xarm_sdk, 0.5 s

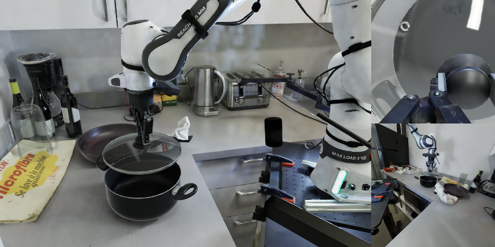R 583 110 225, 1 0 -100, -69 73 -1, 46. Camera 225 808 631, 27 -87 -42, -95 -30 0
arm.set_servo_cartesian([582.6, 109.9, 224.8, -179.6, 0.4, -136.6])
arm.set_gripper_position(438)

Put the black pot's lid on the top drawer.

arm.set_servo_cartesian([558.0, -28.3, 265.9, -180.2, 0.2, -135.2])
arm.set_gripper_position(57)
